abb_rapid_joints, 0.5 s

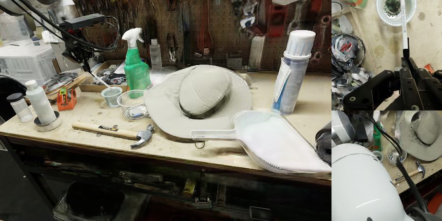R joints -10 17 6 -101 -13 116 -74, 622 -89 148, -6 -16 -99, -97 26 2, 6. Camera -18 -617 437, 78 27 -56, 27 -96 -8
MoveAbsJ [-10.3,17.3,6.3,-101.0,-12.8,116.1,-73.9], vmax, fine, tool0;
g_MoveTo 6.4;

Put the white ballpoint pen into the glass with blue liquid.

MoveAbsJ [-11.1,16.8,6.4,-101.7,-12.1,117.9,-75.6], vmax, fine, tool0;
g_MoveTo 0.5;
